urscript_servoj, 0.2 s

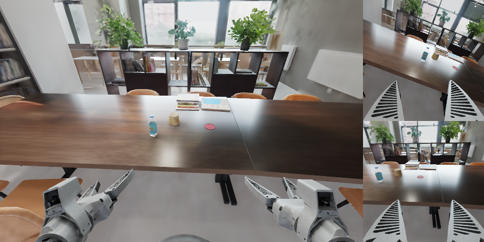R joints -144 4 9 -165 6 -23 6, 211 -264 237, 93 -1 -38, -1 -100 0, 119. L joints 142 -18 -9 -167 -17 31 -12, 214 250 243, 93 -2 -37, 11 -94 33, 119. Base. Head 0 30. Camera -115 25 665, 86 0 -51, 0 -100 0
servoj([-2.5178, 0.0701, 0.1605, -2.8852, 0.0974, -0.4066, 0.1088]) # right
rq_move(3) # right
servoj([2.4785, -0.3072, -0.1527, -2.9200, -0.3028, 0.5438, -0.2070]) # left
rq_move(2) # left
set_base([0.000, 0.000, 0.0000])
set_head([0.0000, 0.5259])

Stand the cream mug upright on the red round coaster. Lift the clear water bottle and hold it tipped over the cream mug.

set_base([0.001, 0.000, 0.0053])
